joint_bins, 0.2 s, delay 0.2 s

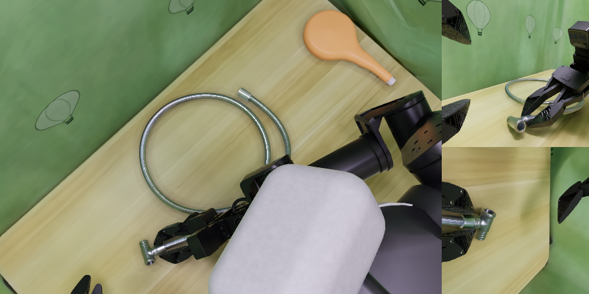R joints -14 -32 73 -113 -8 30 -2, 254 131 24, 36 73 -58, 93 -31 19, 23. L joints -57 90 -116 -107 -45 -13 46, 292 253 150, 55 -80 -24, -19 16 -97, 82. Camera 155 39 1118, 15 -15 -98, -70 -71 0

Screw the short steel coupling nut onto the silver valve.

128 128 128 128 128 128 128 115 128 128 128 128 128 128 128 226
